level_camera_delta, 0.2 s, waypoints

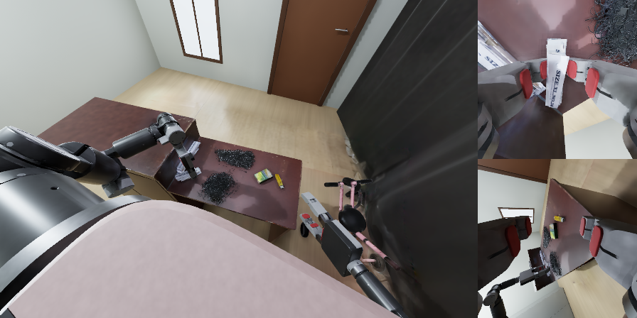R 304 701 228, -18 50 85, 10 87 -49, 106. L -277 821 460, 0 100 -1, 52 -1 -85, 29. Base. Head 28 55. Camera 834, 0 82 57, 100 0 0

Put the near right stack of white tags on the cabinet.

R500500500500500500499 L500500500500500500501 B500500500 E499500
